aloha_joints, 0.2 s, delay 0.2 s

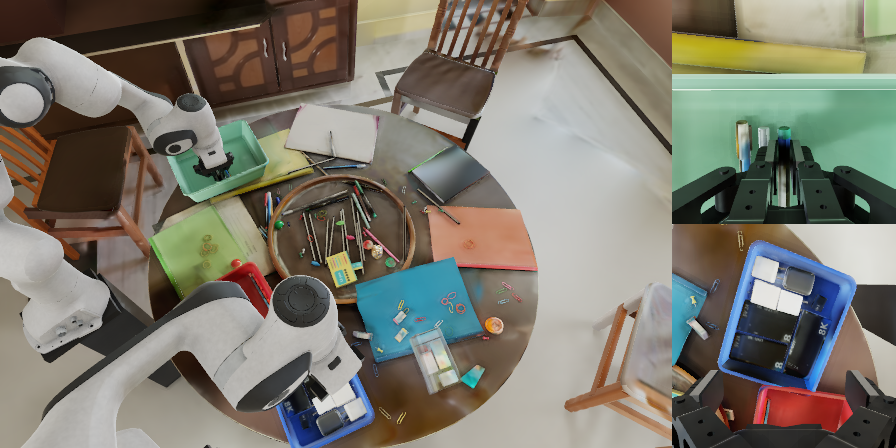R joints 1 -40 -1 -153 0 113 45, 332 -305 317, 0 0 -100, -100 -2 0, 85. L joints 32 25 -19 -131 27 154 49, 522 404 43, 1 7 -100, -97 25 0, 9. Camera 242 -466 1122, 35 38 -86, 74 -67 0
[0.553, 0.440, -0.336, -2.282, 0.479, 2.682, 0.847, 0.11, 0.017, -0.704, -0.010, -2.675, -0.006, 1.968, 0.778, 1.00]

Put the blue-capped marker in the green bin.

[0.550, 0.440, -0.333, -2.281, 0.483, 2.685, 0.843, 0.03, 0.017, -0.704, -0.010, -2.675, -0.006, 1.968, 0.778, 1.00]
